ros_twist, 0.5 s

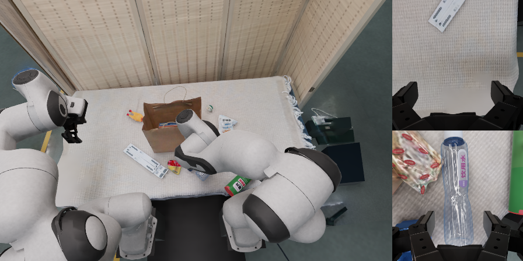R 267 -98 147, -10 -27 -96, -75 -62 25, 58. L 327 420 341, 0 0 -100, -100 2 0, 85. Camera -122 -35 1132, 47 -2 -88, -6 -100 -1

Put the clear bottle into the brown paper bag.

right_twist: {linear: {x: -0.002, y: -0.001, z: -0.009}, angular: {x: -0.01, y: 0.02, z: 0.02}}
right_gripper: {position: 0.058}
left_twist: {linear: {x: 0.000, y: 0.000, z: 0.000}, angular: {x: 0.00, y: 0.00, z: 0.00}}
left_gripper: {position: 0.085}
